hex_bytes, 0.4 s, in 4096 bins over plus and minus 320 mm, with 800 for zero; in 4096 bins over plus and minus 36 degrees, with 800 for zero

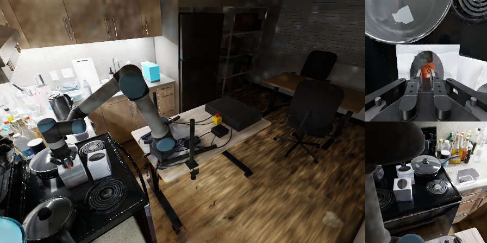R -662 756 668, -1 100 0, 80 1 60, 18. Camera 885, 0 56 83, 100 0 0

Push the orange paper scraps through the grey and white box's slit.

800803763800800800CAA
